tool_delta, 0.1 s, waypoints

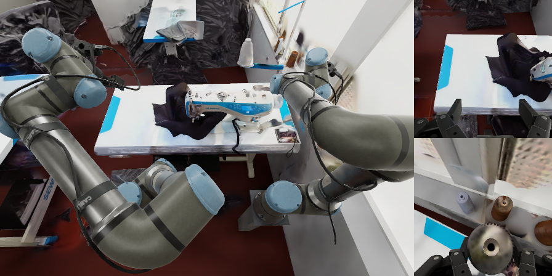R 535 718 697, 42 88 21, 45 0 -90, 63. L -386 512 543, 0 87 48, 100 -1 2, 87. Camera 928, -1 85 52, 100 2 0

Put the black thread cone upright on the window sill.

R501563581496500508460
